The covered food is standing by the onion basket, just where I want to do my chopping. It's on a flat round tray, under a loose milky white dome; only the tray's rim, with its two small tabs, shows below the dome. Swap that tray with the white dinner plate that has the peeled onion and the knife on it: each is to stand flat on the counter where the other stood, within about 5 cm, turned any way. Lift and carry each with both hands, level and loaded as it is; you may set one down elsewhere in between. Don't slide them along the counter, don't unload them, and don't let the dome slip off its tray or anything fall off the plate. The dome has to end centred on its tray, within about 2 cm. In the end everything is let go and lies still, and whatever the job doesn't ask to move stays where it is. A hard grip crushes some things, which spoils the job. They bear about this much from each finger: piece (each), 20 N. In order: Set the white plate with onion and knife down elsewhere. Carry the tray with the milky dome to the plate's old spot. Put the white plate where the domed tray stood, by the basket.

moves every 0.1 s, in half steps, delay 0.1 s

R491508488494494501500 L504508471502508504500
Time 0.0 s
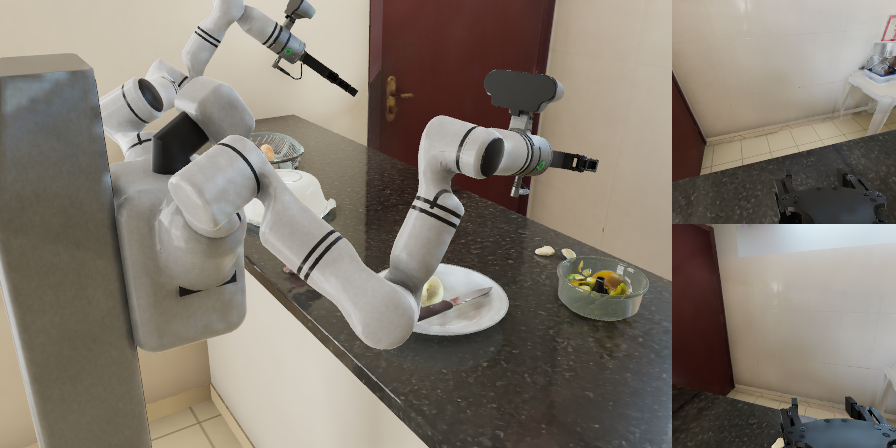C523 R591576484564528571574499433062e514597406 L509575622577559524529502404062e413568594

R481516478487488500500 L509516442505518506500
R487516478489492502500 L509516444504518505500
R487516478488490503500 L510518447502516507500
R482518474486486502500 L510520437504518508500
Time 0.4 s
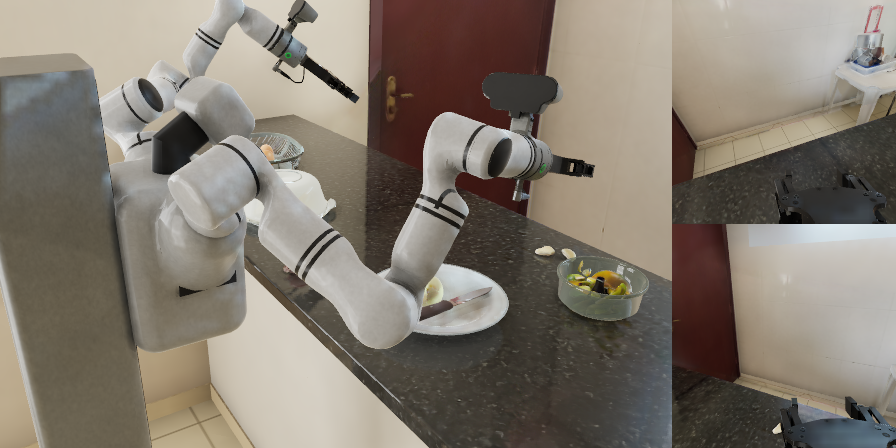C523 R588578481559534573579494439062e513594403 L510578613577561518519505402062e414568593

R483518470486488502500 L512520427504522508500
R480522470485488504500 L511520428504522508500
R480520470485486504500 L510520427504522508500
R480518470485486504500 L510520427506522509500
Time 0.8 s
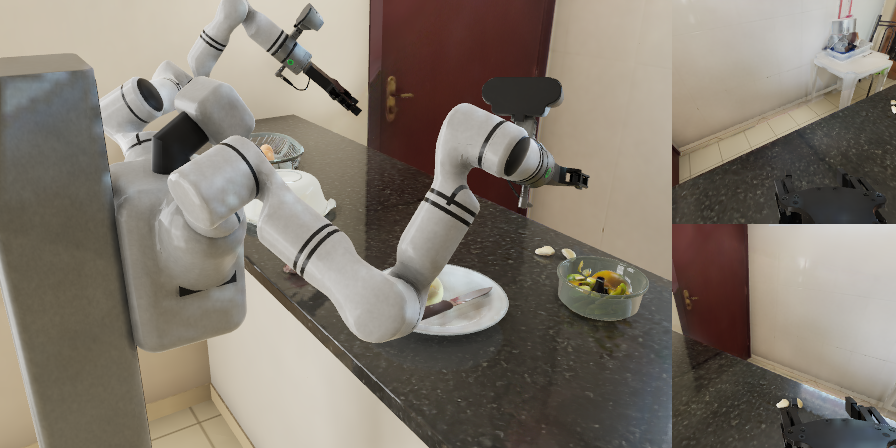C523 R584582476551542575585489449062e513590399 L512582599575565509505509400062e416569593

R479518472485486504500 L511522428506522509500
R479520472484486501500 L512520427505524506500
R482520471484486501500 L512520427505522506500
R482520471485486504500 L510520427504522508500
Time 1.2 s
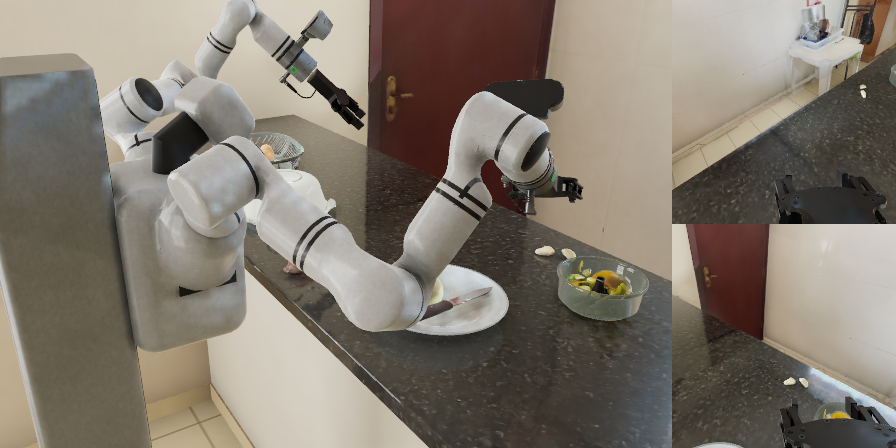C523 R579586471542551575590485460062e513585396 L514586585572569501489512401062e421569592

R479518472485486504500 L511518426504524508500
R478516473486486502500 L512518427504522508500
R479518474484486501500 L511520426506522509500
R479520474483486502500 L511520426507522508500
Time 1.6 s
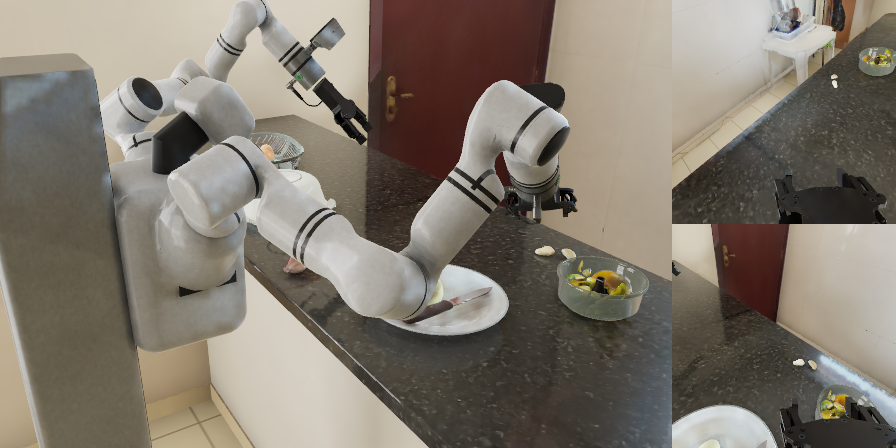C523 R575591465534560573594482471062e513581394 L516590571567573492474514405062e427568591

R479518474485486504500 L511518426505522506500
R478516473486486502500 L511518426504524508500
R478516473484486501500 L511520426504524508500
R479516474483486502500 L510520427504522508500
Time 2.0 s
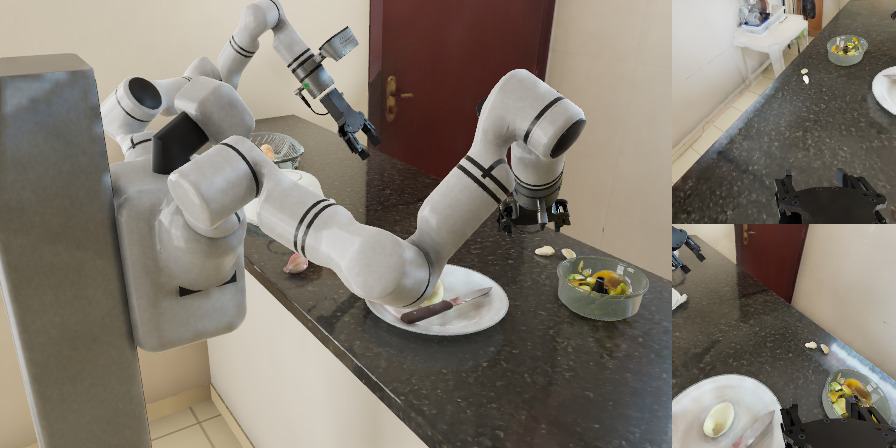C523 R570595459525568569597481483062e514576393 L518594557562577485458516411062e435567588

R479516474485486504500 L508520426504522508500
R479516474486486502500 L509518424504522508500
R479518474486486502500 L511518426504522508500
R479518474484486501500 L511518426504522508500
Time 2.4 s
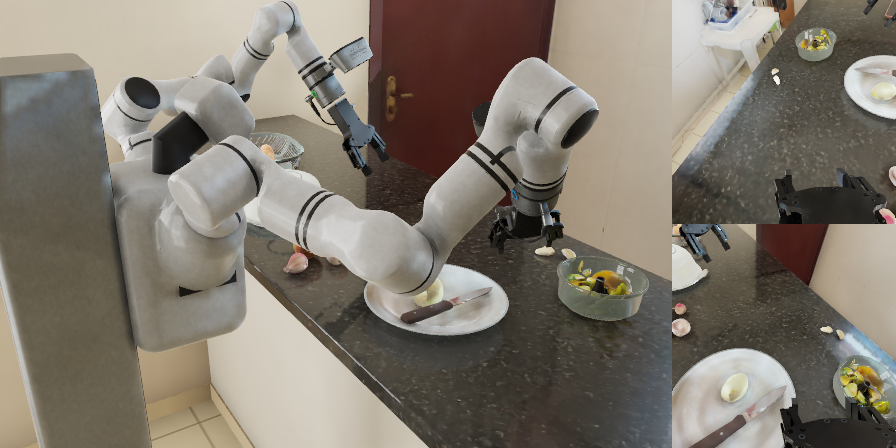C523 R566599454517576563598481496062e514572393 L520598543554581479445516418062e443566583

R478516473484484501500 L511520426504522508500
R478516473484486501500 L510520427504522508500
R479518474485486504500e494472491 L510520427504522508500
R480518473483484502500e493468490 L511518426506522509500
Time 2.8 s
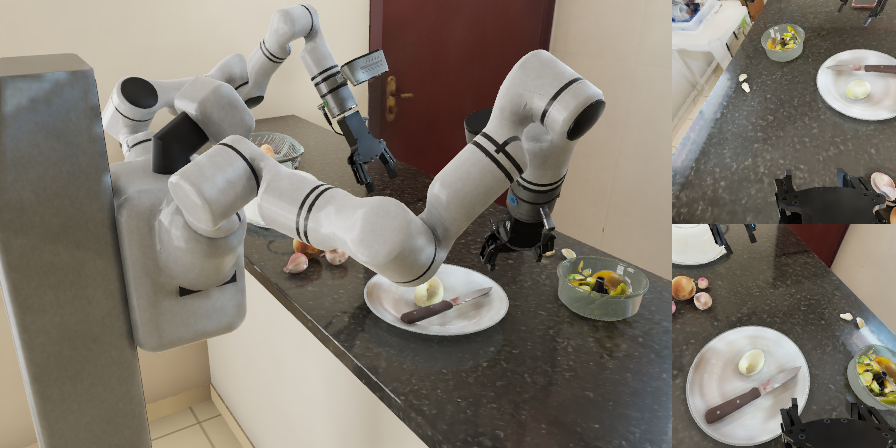C523 R561603449510583555598483509062e515569392 L522602529546585474432515428062e452564576

R484514471484488501500 L511518426504522508500
R480516473484488501500 L509518424504522508500
R479516474486486502500 L507520430504520508500
R482514477487486500500 L508518436505518506500
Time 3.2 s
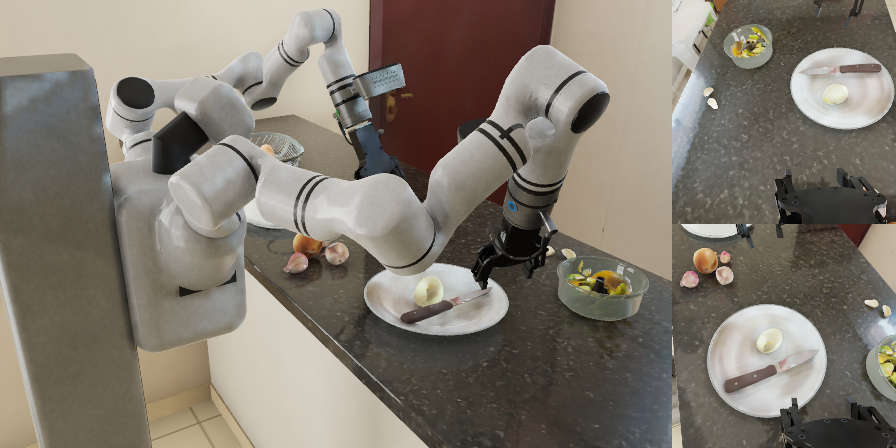C523 R557607443503588547597486521062e514564391 L524606515537588471421513440062e460562567

R488510483492492501500e492478491 L506512455504512505500
R490510487492494501500e488476489 L503510462502510504500
R494506485493496500500 L504512468502510504500
R494506488493494500500 L503512470502510504500
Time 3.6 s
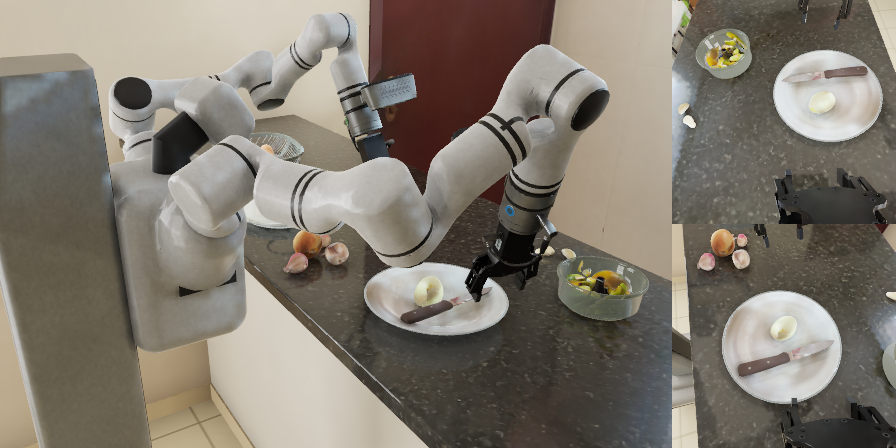C523 R554609440500591541595488527062e513561390 L525609506531590470415512448062e465561559

R493508490494494501500 L504508475500506503500
R495506494 L502506481500504503500
R495504494497498500500e492484491 L502506484502504501500
R496506492496496499500e489480492 L502506484502506501500
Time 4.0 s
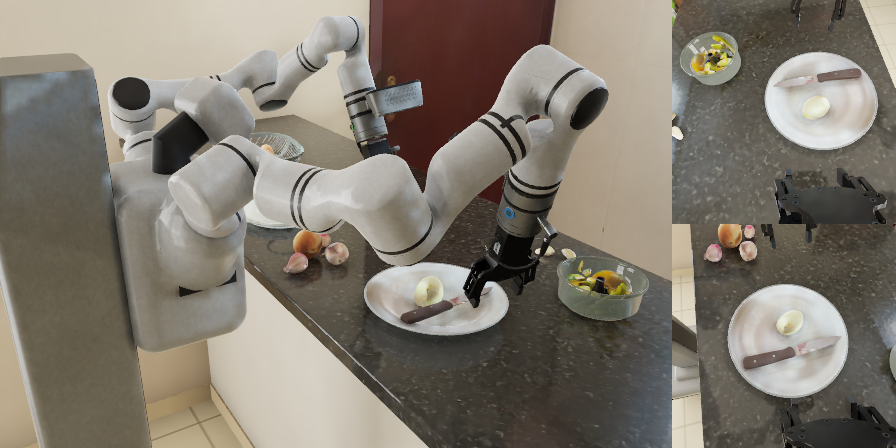C523 R553610438498592538595489531062e513560390 L526610501528591469413510452062e467560555

R499502492 L502508484
R496504495497498500500 L501508486500504503500
R496504495 L500504490
L499502494
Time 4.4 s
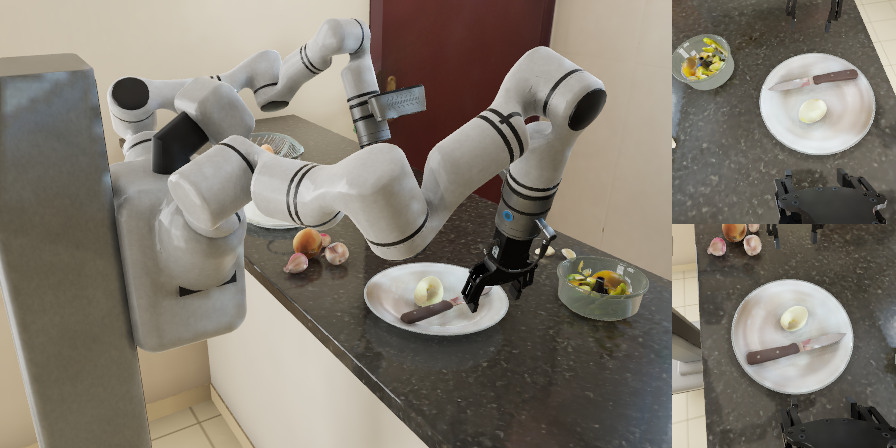C523 R552611437497593536594490533062e512558389 L526611499526591469411510455062e468560552

hold
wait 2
R496520499500494500500 L491522478506496502500
R490542500500490500500 L483542460509490504500
R492538501499494502500 L484534461508496503500
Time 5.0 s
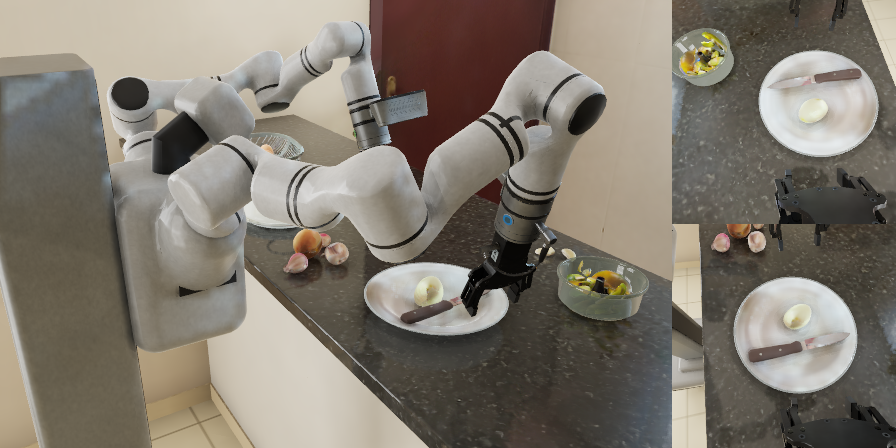C523 R552615437496593536592490537062e511560389 L525615495526593473414509451062e468561551

R494548501 L493544480
R499556502 L499556492
R496560499500498500500 L494560495
R493538510 L502538487
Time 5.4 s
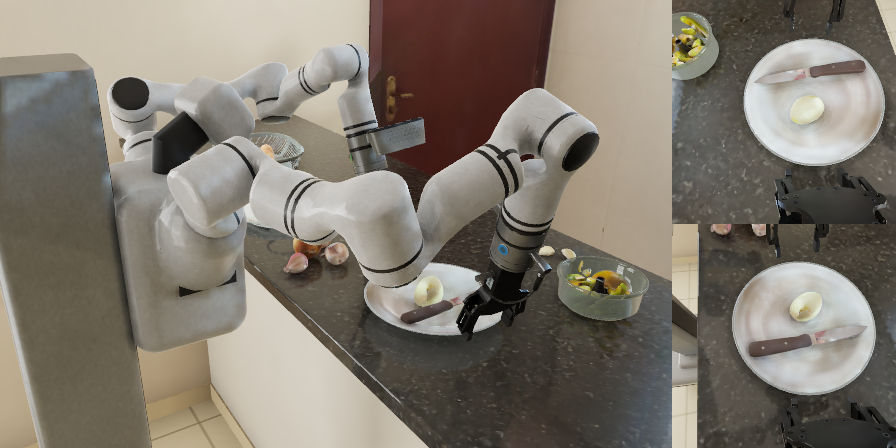C523 R551625437496594535592490538062e510565387 L524625492525593475413510451062e469566548

R487522520 L508522479
R489510522 L511510478
R491506518 L507504480
R495502514 L506500489
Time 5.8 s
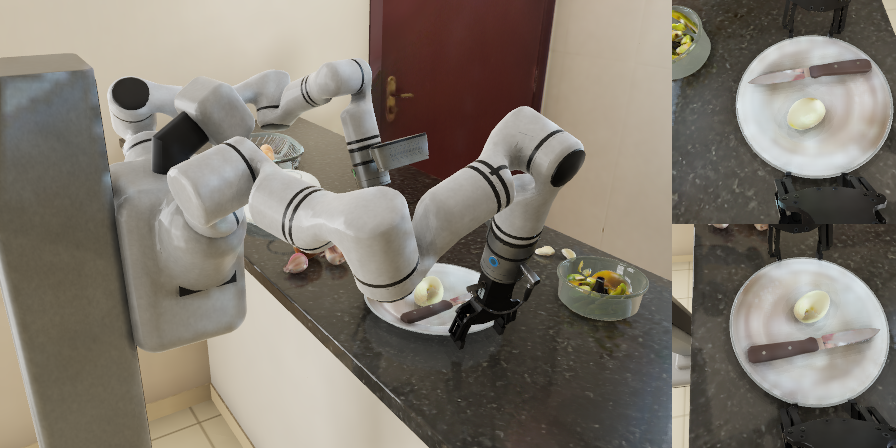C523 R549628440496594535592490538062e510568387 L525628489525593475413510451062e470568546

R496500512 L504498491
R495498514503498500493 L504498488498500499493
R492498517504498501493 L506496485498500499493
R494492515504498501495 L506492485498500499495
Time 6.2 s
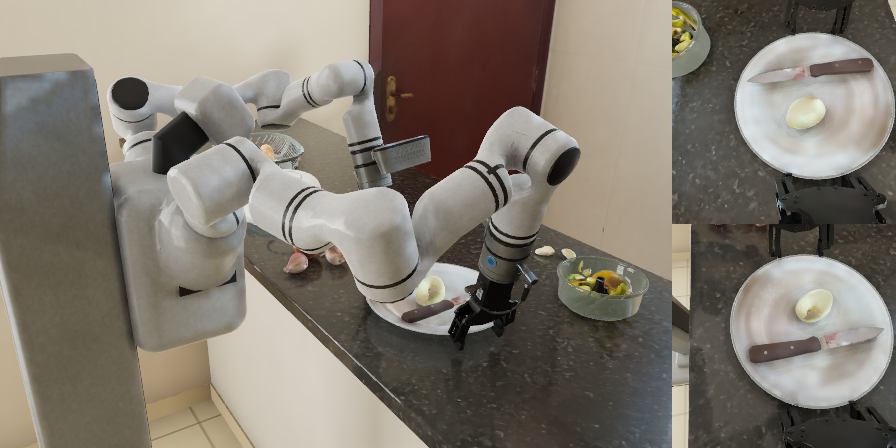C523 R549628440497594533592490537058e510568387 L525629489524594476414510450058e470567544

R492488517 L504486485
R492478517 L504476485
R494468518 L505466486
R495474516504498501500 L506472485
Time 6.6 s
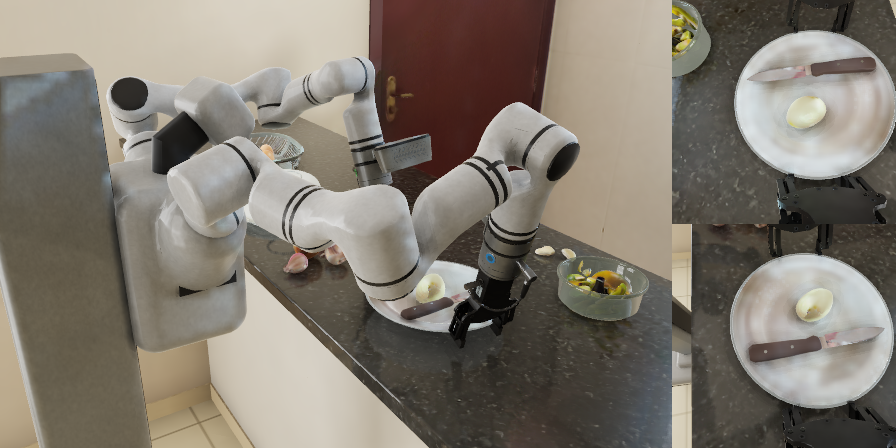C523 R549626439496594533592491537057e510567387 L525626489524594477414510450057e470566543

R494486518506498502500 L505484486
R494492518506496502500 L504490485
R494494518504496501500 L504490485
R494494518504496501500 L504492485
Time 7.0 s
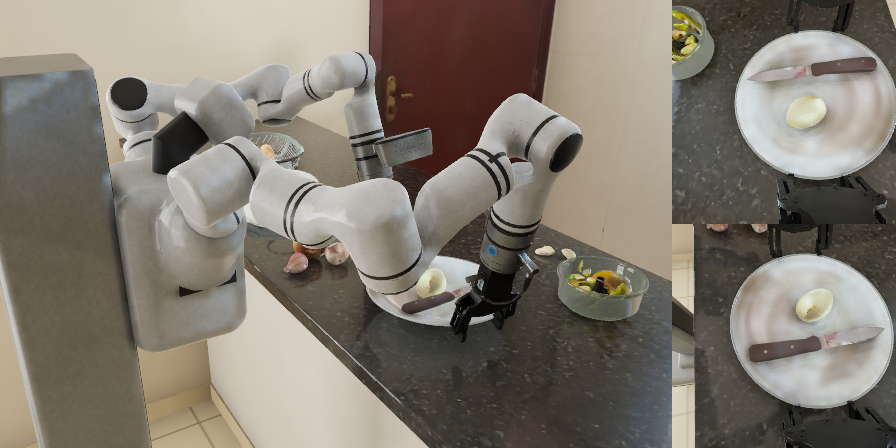C523 R549625440496594533592491537057e510566387 L526625489524594477414510450057e470565543

R494494518504498501500 L504490485495502496500
R495494516506498499500 L505490484495502496500
R495494516507496500500 L505492484494502498500
R495494516506496502500 L505492484494502498500
